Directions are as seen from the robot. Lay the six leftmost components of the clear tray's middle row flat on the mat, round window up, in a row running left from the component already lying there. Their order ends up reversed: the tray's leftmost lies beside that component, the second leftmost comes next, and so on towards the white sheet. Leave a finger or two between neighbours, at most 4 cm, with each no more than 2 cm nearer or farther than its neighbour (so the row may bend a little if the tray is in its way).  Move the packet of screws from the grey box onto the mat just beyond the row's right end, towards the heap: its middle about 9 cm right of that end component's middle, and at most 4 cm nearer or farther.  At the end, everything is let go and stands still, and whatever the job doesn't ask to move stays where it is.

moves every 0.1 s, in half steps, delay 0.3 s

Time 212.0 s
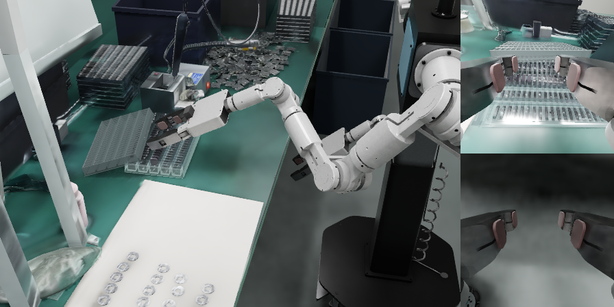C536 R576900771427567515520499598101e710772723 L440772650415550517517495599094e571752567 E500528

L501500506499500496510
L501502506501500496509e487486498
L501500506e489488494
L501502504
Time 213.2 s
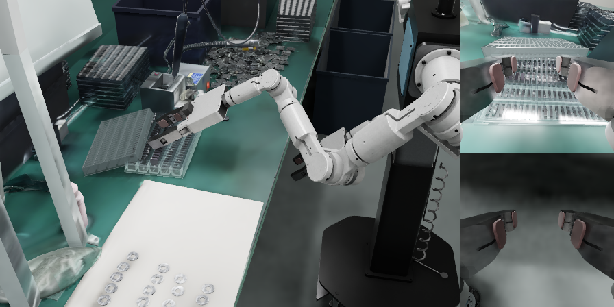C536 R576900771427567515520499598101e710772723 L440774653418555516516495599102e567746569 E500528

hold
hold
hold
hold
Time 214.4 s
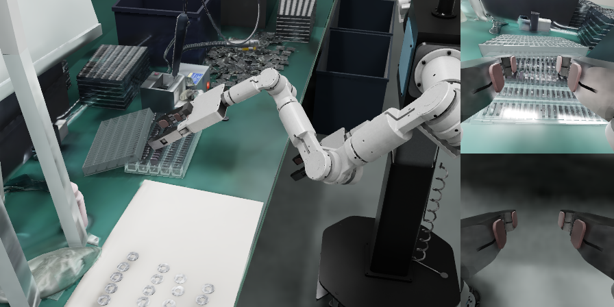C536 R576900771427567515520499598101e710772723 L440774654419556516515494599101e565745569 E500528

hold
hold
hold
hold
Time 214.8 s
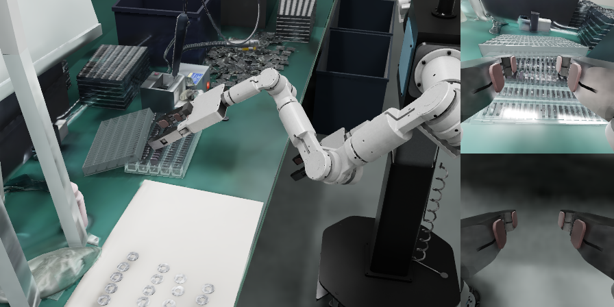C536 R576900771427567515520499598101e710772723 L440774654419556516515494599100e565745569 E500528

hold
hold
hold
hold
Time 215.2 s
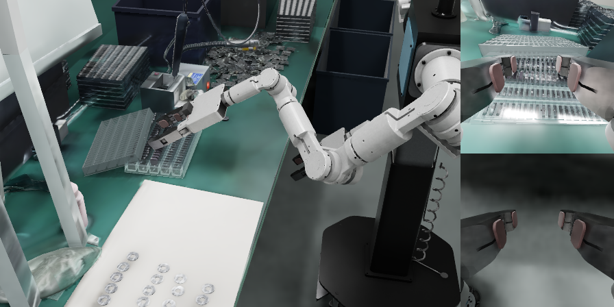C536 R576900771427567515520499598101e710772723 L440774654419556516515494599100e565745569 E500528

hold
hold
hold
hold
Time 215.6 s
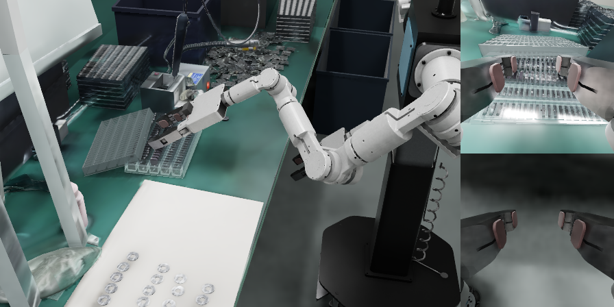C536 R576900771427567515520499598101e710772723 L440774654419556516515494599101e565745569 E500528

hold
hold
hold
hold
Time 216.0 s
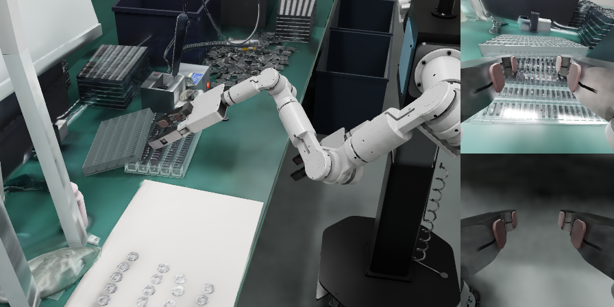C536 R576900771427567515520499598101e710772723 L440774654419556516515494599101e565745569 E500528

hold
hold
hold
hold
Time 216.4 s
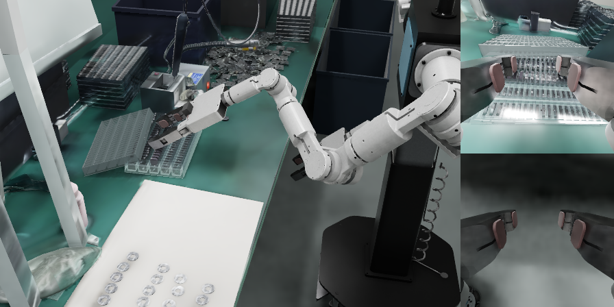C536 R576900771427567515520499598101e710772723 L440774654419556516515494599102e565745569 E500528

hold
hold
hold
hold
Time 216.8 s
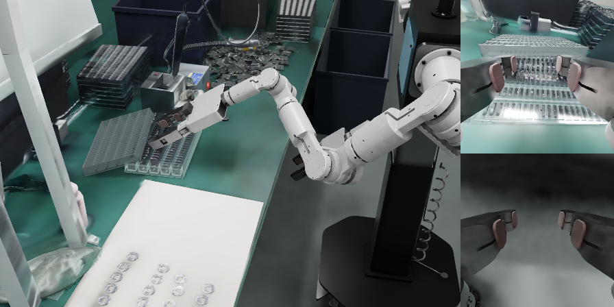C536 R576900771427567515520499598101e710772723 L440774654419556516515494599101e565745569 E500528

hold
hold
hold
hold
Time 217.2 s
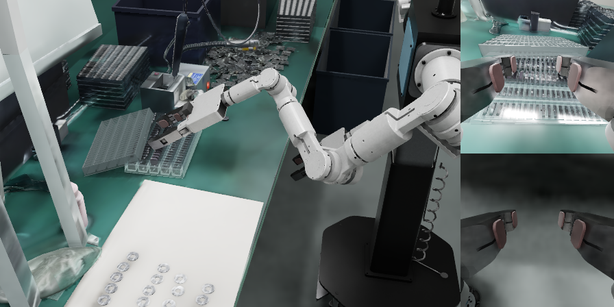C536 R576900771427567515520499598101e710772723 L440774654419556516515494599101e565745569 E500528

hold
hold
hold
hold
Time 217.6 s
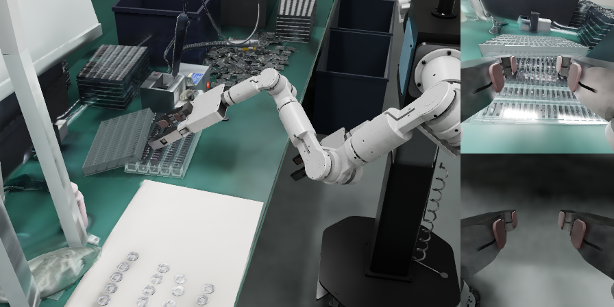C536 R576900771427567515520499598101e710772723 L440774654419556516515494599101e565745569 E500528

hold
hold
hold
hold
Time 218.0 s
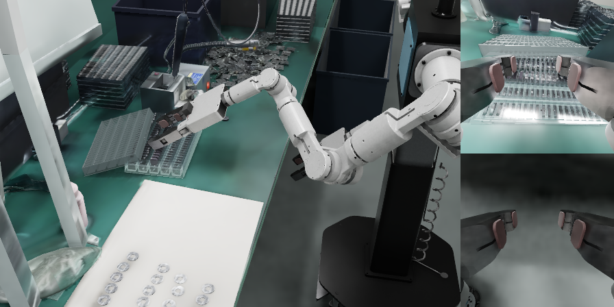C536 R576900771427567515520499598101e710772723 L440774654419556516515494599101e565745569 E500528

hold
hold
hold
hold
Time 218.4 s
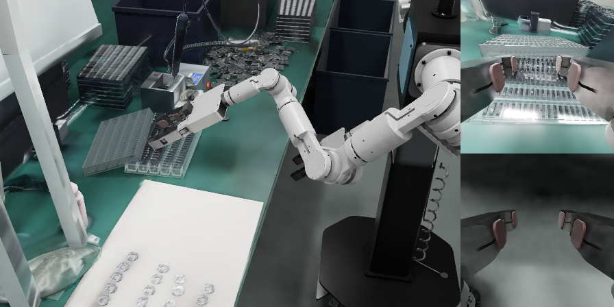C536 R576900771427567515520499598101e710772723 L440774654419556516515494599100e565745569 E500528

hold
hold
hold
hold
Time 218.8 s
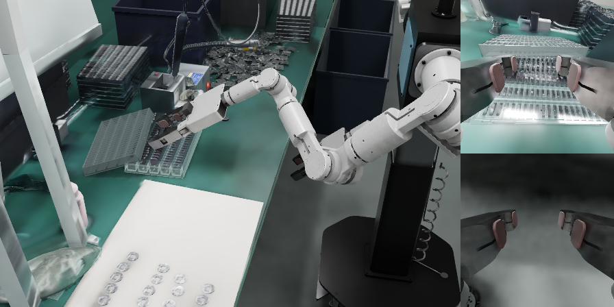C536 R576900771427567515520499598101e710772723 L440774654419556516515494599102e565745569 E500528

hold
hold
hold
hold
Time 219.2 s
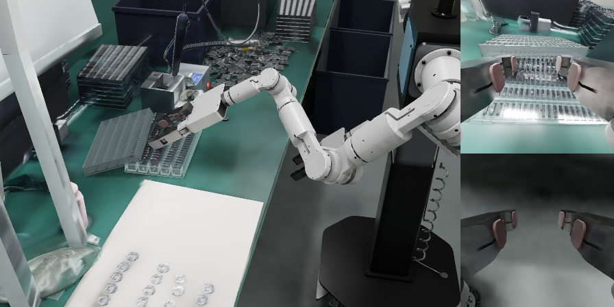C536 R576900771427567515520499598101e710772723 L440774654419556516515494599102e565745569 E500528

hold
hold
hold
hold
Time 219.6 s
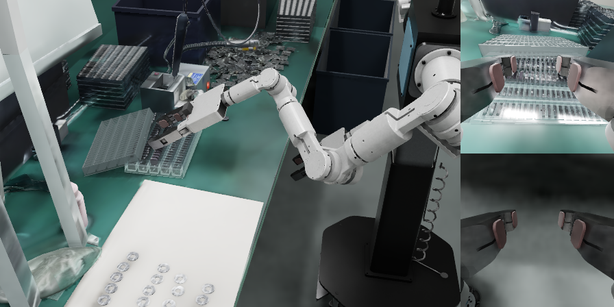C536 R576900771427567515520499598101e710772723 L440774654419556516515494599102e565745569 E500528

hold
hold
hold
hold
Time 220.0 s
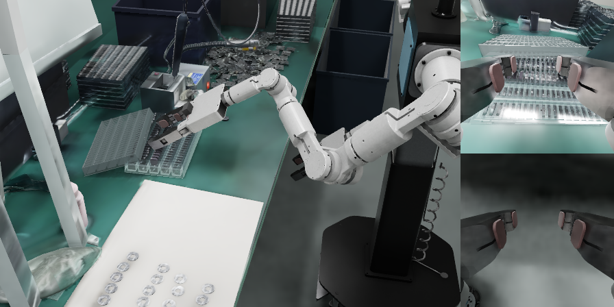C536 R576900771427567515520499598101e710772723 L440774654419556516515494599101e565745569 E500528

hold
hold
hold
hold
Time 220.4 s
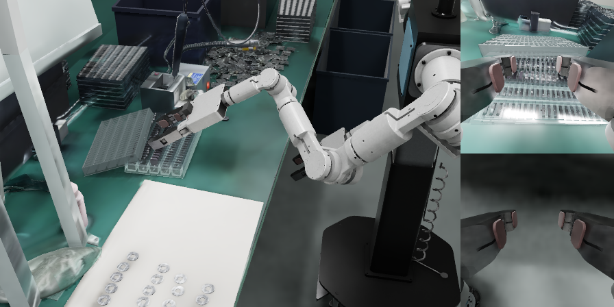C536 R576900771427567515520499598101e710772723 L440774654419556516515494599100e565745569 E500528

hold
hold
hold
hold
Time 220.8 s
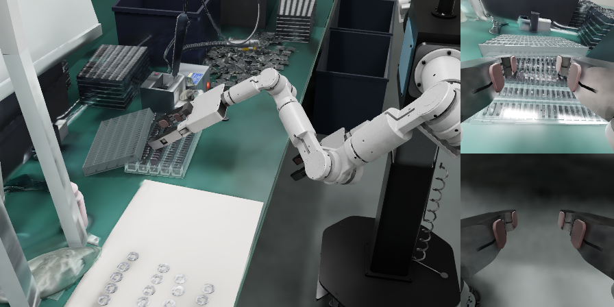C536 R576900771427567515520499598101e710772723 L440774654419556516515494599100e565745569 E500528

hold
hold
hold
hold
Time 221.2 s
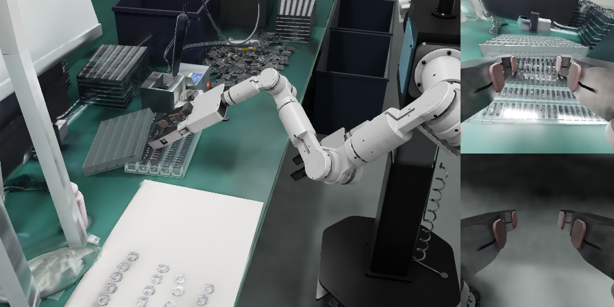C536 R576900771427567515520499598101e710772723 L440774654419556516515494599100e565745569 E500528

hold
hold
hold
hold
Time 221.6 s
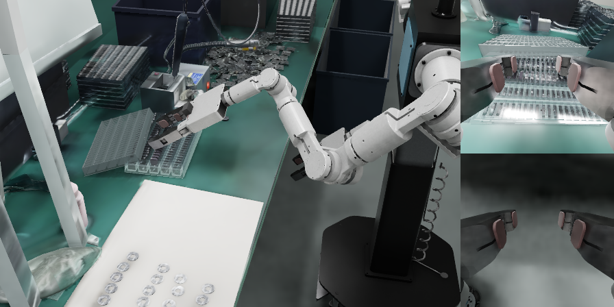C536 R576900771427567515520499598101e710772723 L440774654419556516515494599102e565745569 E500528

hold
hold
hold
hold
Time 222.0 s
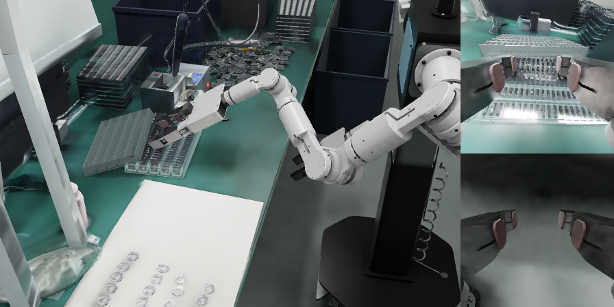C536 R576900771427567515520499598101e710772723 L440774654419556516515494599102e565745569 E500528

hold
hold
L504498499
L507498496
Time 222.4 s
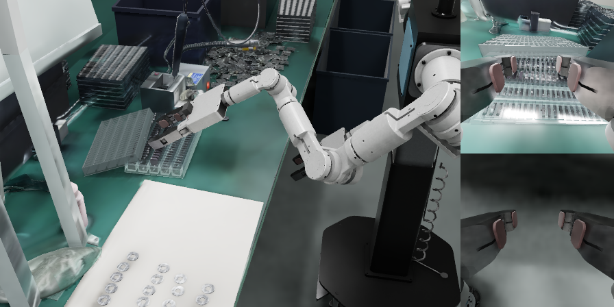C536 R576900771427567515520499598101e710772723 L440774654419556516515494599102e565745569 E500528

L507498496
L504496497
L504502497
L505502497
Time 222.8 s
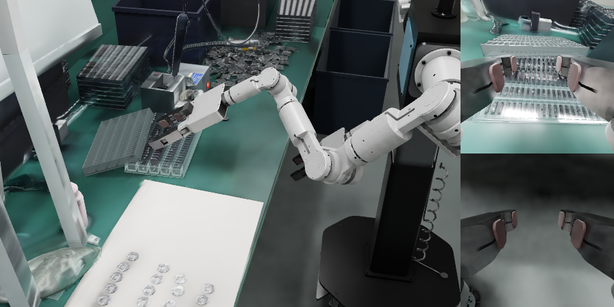C536 R576900771427567515520499598101e710772723 L441774653419556515515494599102e565745569 E500528

L505502497
L504502497
L504502497
L502502500
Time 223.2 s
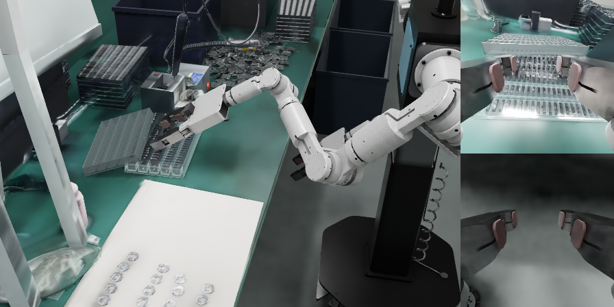C536 R576900771427567515520499598101e710772723 L442774653419556516515494599101e566746568 E500528

L500504500
L500506500
L500504500
L500504500
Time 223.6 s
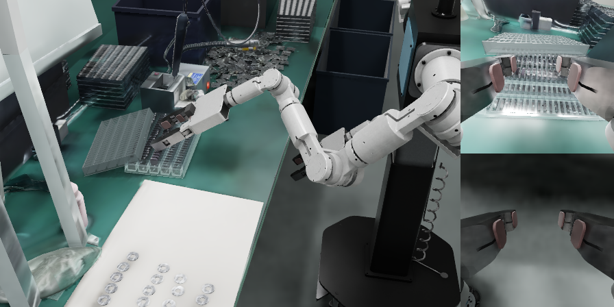C536 R576900771427567515520499598101e710772723 L442775652419556515515494599100e566746568 E500528

L500506500
L500506500
L502504500
hold
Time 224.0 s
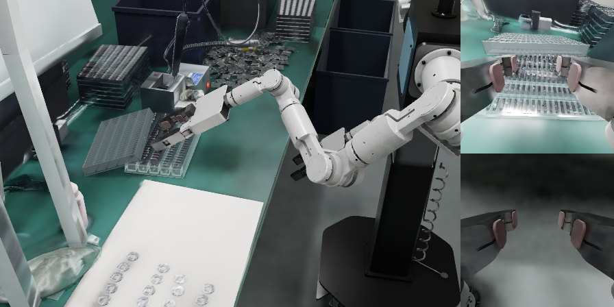C536 R576900771427567515520499598101e710772723 L442775652419556516515494599101e566747568 E500528

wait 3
L498502500
L496502499
L495502497
L496502499
L496502499
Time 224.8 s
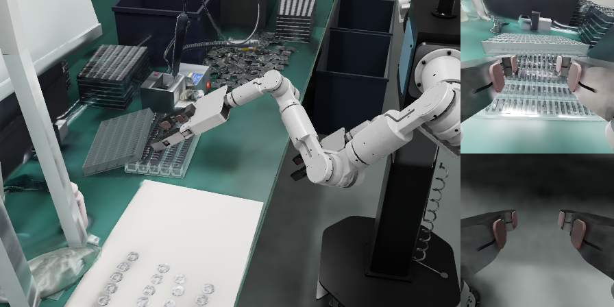C536 R576900771427567515520499598101e710772723 L442775653418555516515494599101e566747567 E500528

L496504499
L496502501
L496502501
L494502501
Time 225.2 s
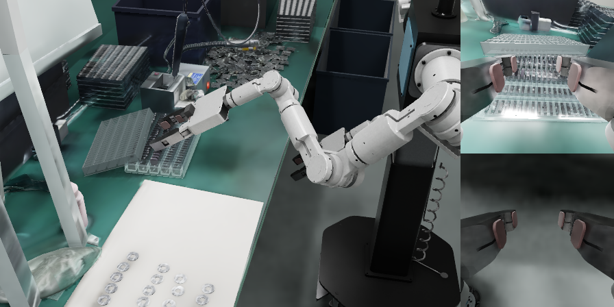C536 R576900771427567515520499598101e710772723 L441775653418555516516495599101e566746567 E500528

L496502501
hold
hold
hold
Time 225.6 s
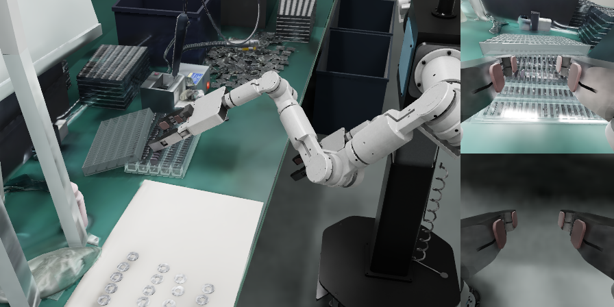C536 R576900771427567515519499598101e710772723 L440775653418555516516494599101e566746567 E500528

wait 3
L502500498
L501500496
L501500496
hold
hold
L498500500
L496502501
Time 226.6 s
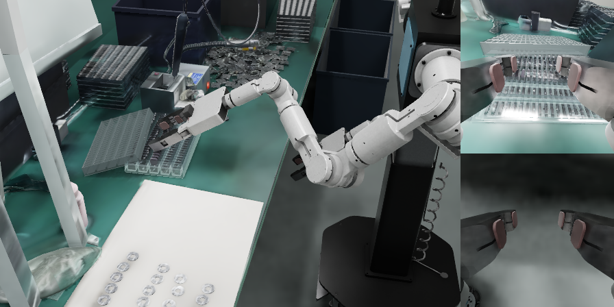C536 R576900771427567515520499598101e710772723 L441775652418555516516494599101e566746567 E500528

hold
hold
hold
L502500498
L504498497
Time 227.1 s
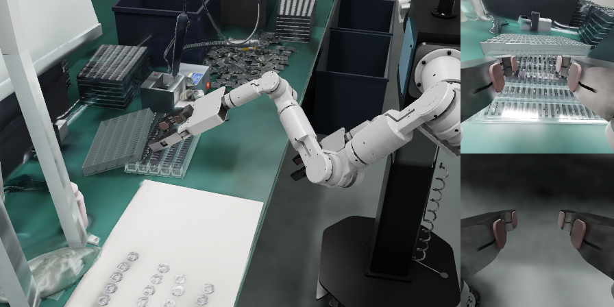C536 R576900771427567515520499598101e710772723 L440775652418555516516494599101e566746567 E500528

hold
hold
L498502500
L496502501
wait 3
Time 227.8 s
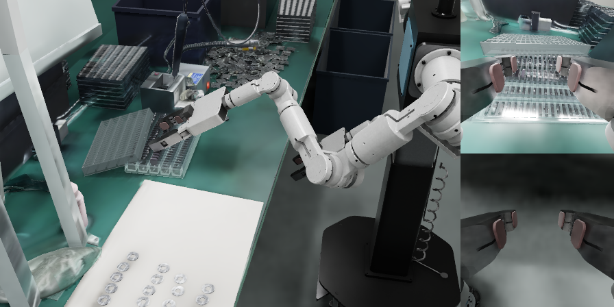C536 R577900771427567515520499598101e710772723 L440776652418555516516494599101e566747567 E500528

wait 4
L500500498
L502498498
hold
hold
L498502500
L496502501
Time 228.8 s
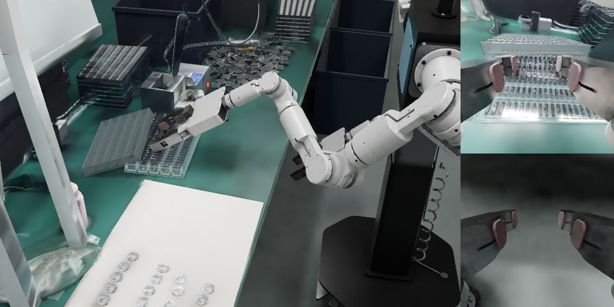C536 R577900771427567515520499598101e710772723 L440776652418555516516494599101e566747567 E500528

hold
hold
hold
hold
L502498500
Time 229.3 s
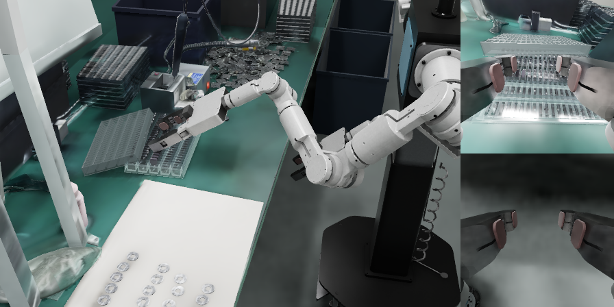C536 R577900771427567515520499598101e710772723 L440776652418555516516494599101e566746567 E500528

hold
hold
L498500500
L498502500
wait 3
L500498498499500494500
L502498500498500490500
L502496500
L500496500
L498500500
L498502502
L498500500
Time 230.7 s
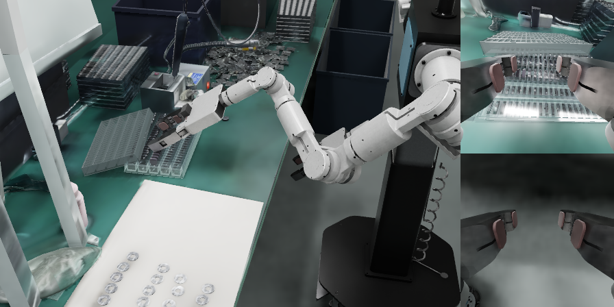C536 R577900771427567515520499598101e710772723 L440776652421559516516495599102e564744568 E500528

hold
hold
hold
hold
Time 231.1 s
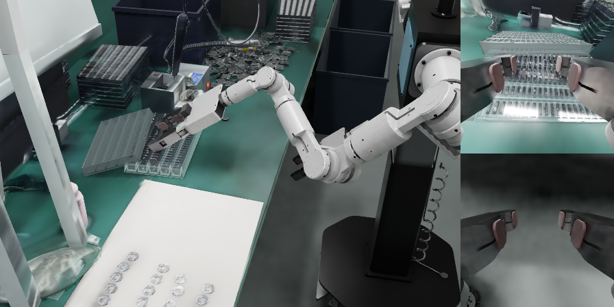C536 R577900771427567515520499598101e710772723 L440776652421559516516495599101e564743569 E500528

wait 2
L502498500499500494500
L502496500498500490500
L500494502
hold
L498500500
L496502501
Le490490492
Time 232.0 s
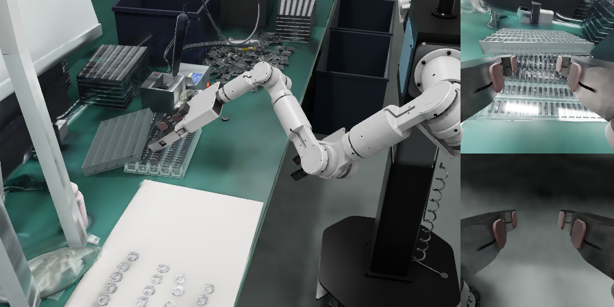C536 R577900771427567516520499598101e710772723 L440776652423562515516495599101e562740570 E500528

Le490492492
L501498496
L504496497
hold
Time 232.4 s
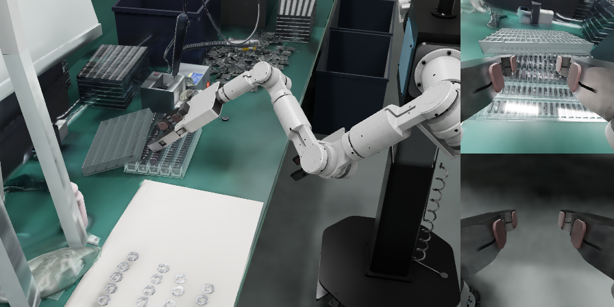C536 R576900771427567515519499598101e710772723 L440776652423562515515495599101e562740569 E500528

hold
L498502500
L496502501
hold
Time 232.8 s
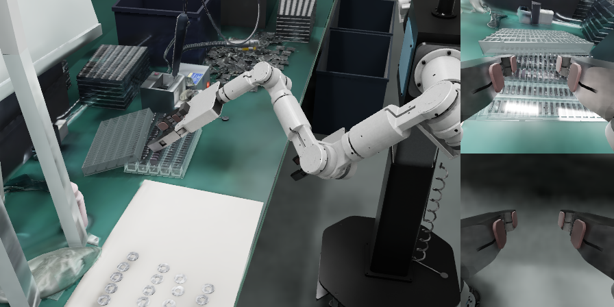C536 R577900771427567515520499598101e710772723 L440776652423562515515495599101e562740569 E500528

hold
L502500500
L504498499
L504498499
hold
L498500500
L496502501
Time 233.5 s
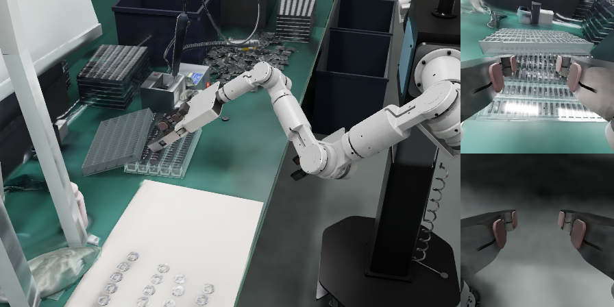C536 R577900771427567515520499598101e710772723 L440776652423562515515495599101e562740569 E500528

hold
Le493492495
L502500500499500494500e488480500
L502498498498500490500
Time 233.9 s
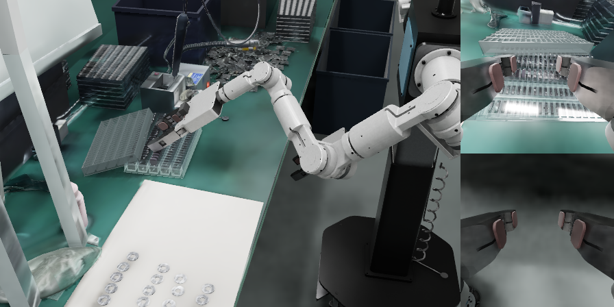C536 R577900771427567515520499598101e710772723 L440776652423562515515495599101e561738569 E500528

L500494500
hold
L498502500
L496502501
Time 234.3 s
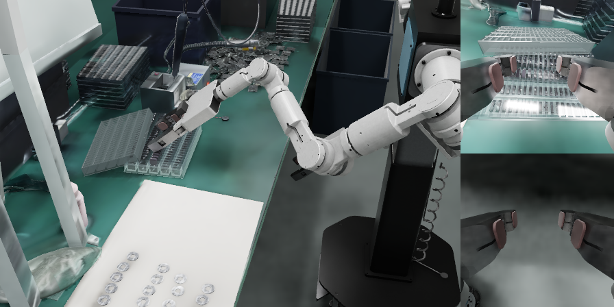C536 R577900771427567516520499598101e710772723 L440776652426566515515495599101e559736570 E500528

hold
hold
L502500500
L504498499
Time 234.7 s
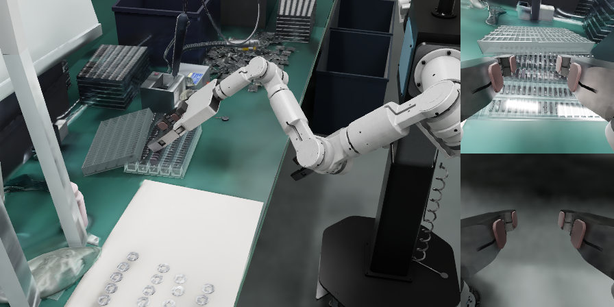C536 R577900771427567515520499598101e710772723 L440776652426566515515495599101e559736570 E500528

L502498500
Le495492495
L498502498
L496502499
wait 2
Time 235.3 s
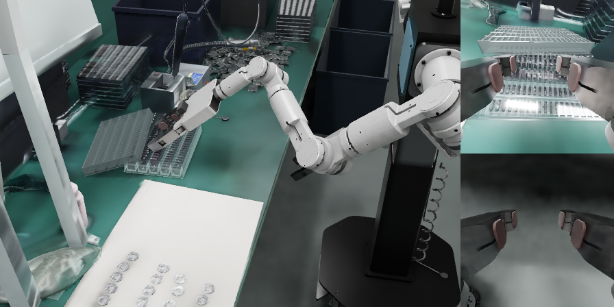C536 R577900771427567515520499598101e710772723 L440776652426566515515494599101e559735569 E500528

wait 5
L502500498
L498494498
L492490502
L492488502
L492488502
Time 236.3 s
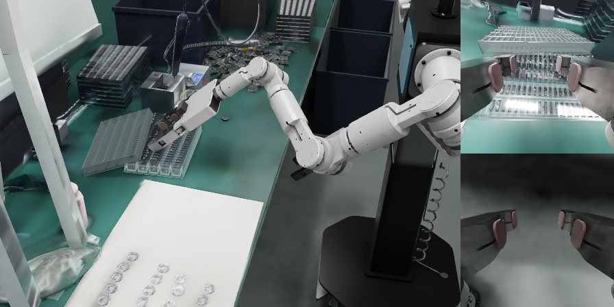C536 R577900771427567515520499598101e710772723 L440776652426566515515494599101e559735569 E500528

L496492499
L497496496498500502500
L497498495
L499498494501500504500
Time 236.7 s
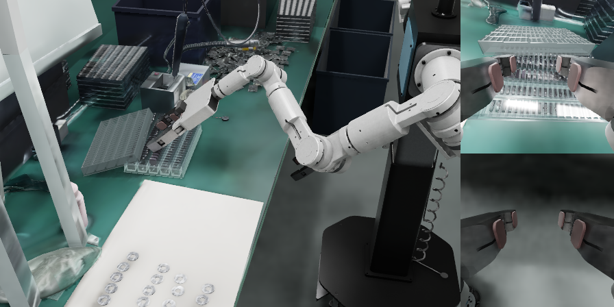C536 R577900771427567515520499598101e710772723 L439775652427567515514494599101e558734570 E500528

L499496494
L501500494
L499498494500500502500
hold
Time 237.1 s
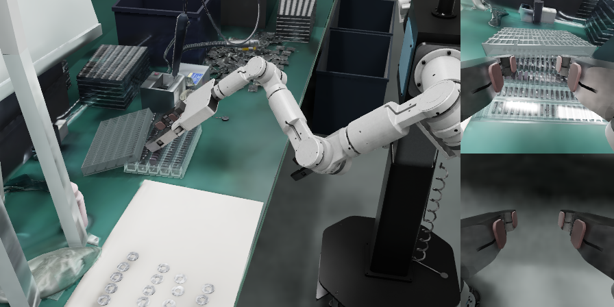C536 R577900771427567515520499598101e710772723 L438775651425565514514494599101e558735569 E500528

hold
hold
hold
hold
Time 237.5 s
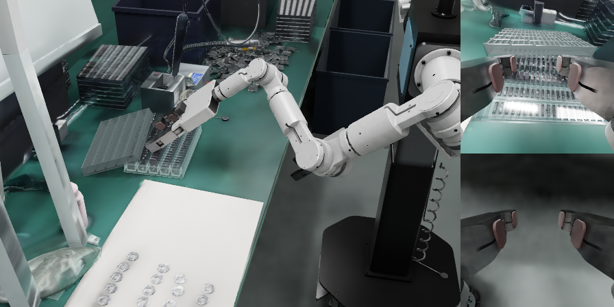C536 R577900771427567516520499598101e710772723 L438775650425564515514494599101e559736568 E500528

L503500505
L506498511500500502500
L507498513
L506500509
L505502503
L504506501
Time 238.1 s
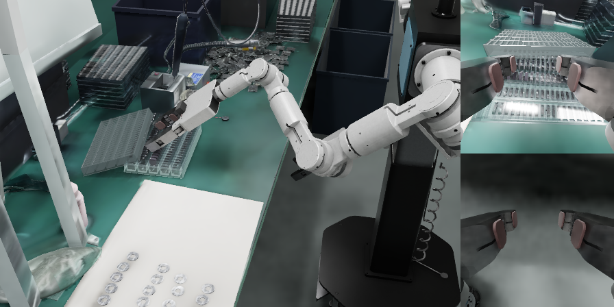C536 R577900771427567516520499598101e711772723 L439774652424563515514494599101e559736568 E500528

L504508499
L504508499
L504508499
L504506499
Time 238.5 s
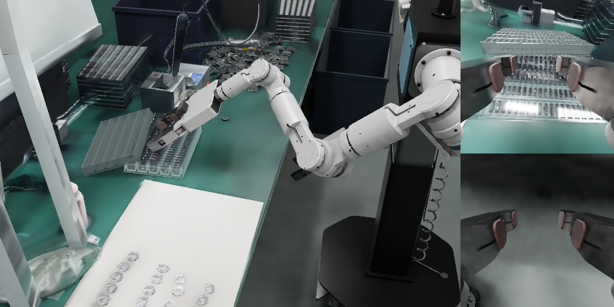C536 R577900771427567516520499598101e711772723 L439776652424564515514495599101e559737568 E500528

L500506500
L496506501
L498504502
L498502502
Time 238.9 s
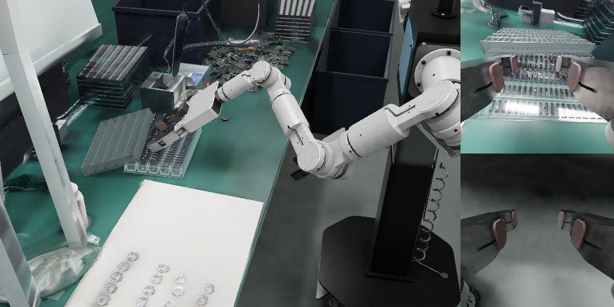C536 R577900771427567516520499598101e710772723 L439776651424563515515495599101e560738568 E500528

L498502500
hold
L502500500
L504498499
